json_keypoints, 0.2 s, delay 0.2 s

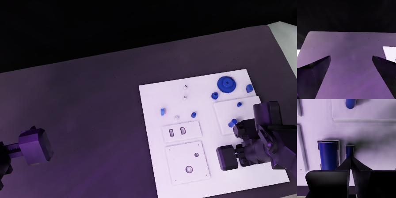R 237 -298 34, 11 0 -99, -4 -100 0, 0. L 352 245 267, 74 -2 -68, 0 -100 3, 86. Camera 157 -4 754, 40 -8 -91, -21 -98 -1
{"right": {"points": [224.1, -297.8, 152.9, 237.3, -288.4, 33.6, 236.4, -308.4, 33.6]}, "left": {"points": [264.2, 247.8, 348.2, 352.2, 192.3, 268.5, 352.7, 298.2, 265.5]}}

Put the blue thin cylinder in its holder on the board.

{"right": {"points": [231.8, -300.3, 177.0, 244.7, -290.8, 57.7, 243.8, -310.8, 57.7]}, "left": {"points": [264.1, 247.8, 348.2, 352.3, 192.3, 268.5, 352.7, 298.2, 265.6]}}
